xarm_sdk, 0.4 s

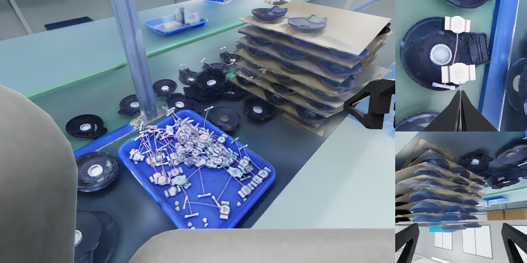R 324 -243 262, 77 4 -63, -3 100 4, 89. L 409 565 68, 18 -53 -83, -56 -75 36, 1. Base. Camera 64 60 466, 70 -1 -72, 0 -100 0
right.set_servo_cartesian([323.6, -243.5, 261.9, 176.8, 50.7, 179.2])
right.set_gripper_position(841)
left.set_servo_cartesian([409.1, 565.2, 68.3, 156.8, -25.6, -26.7])
left.set_gripper_position(8)
base.move(0.0, 0.0, 0.0)

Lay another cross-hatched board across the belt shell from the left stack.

left.set_servo_cartesian([409.2, 565.2, 68.5, 156.8, -25.6, -26.7])
left.set_gripper_position(4)
base.move(-13.0, 14.0, 0.0)
